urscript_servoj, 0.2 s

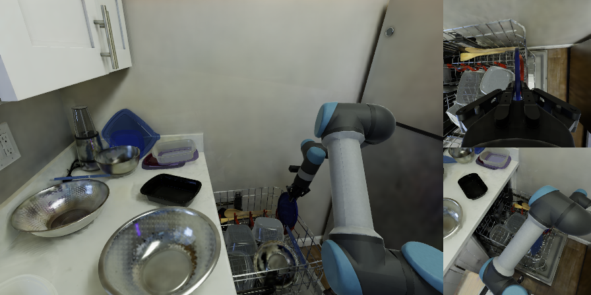R joints -206 -38 77 45 78 161, 592 -80 -163, 19 14 -97, -9 -98 -16, 13. Camera -174 526 534, 88 -25 -41, -27 -96 1
servoj([-3.5925, -0.6650, 1.3356, 0.7925, 1.3603, 2.8083])
rq_move(217)

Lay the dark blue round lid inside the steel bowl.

servoj([-3.6149, -0.7964, 1.2900, 0.9728, 1.3570, 2.7852])
rq_move(254)
